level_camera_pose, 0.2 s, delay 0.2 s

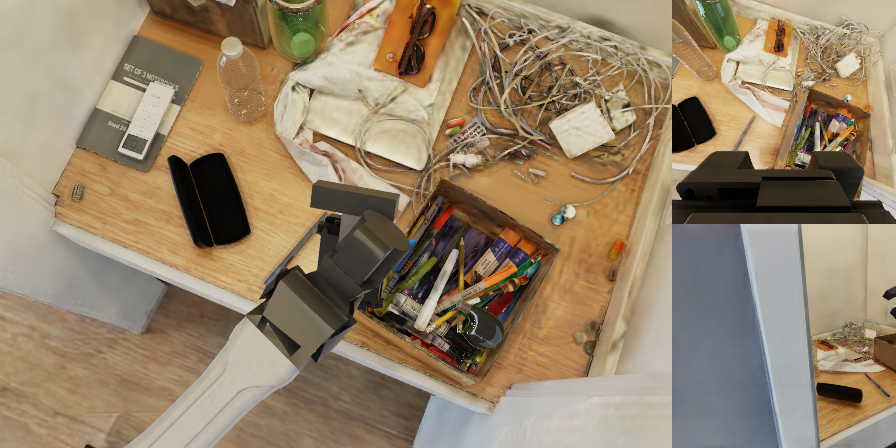R 33 824 149, 24 82 51, 96 -14 -23, 25. Camera 1007, 0 97 25, 100 0 0
R508706287524582551596486477025

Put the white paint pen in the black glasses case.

R523713282532584543593481467025
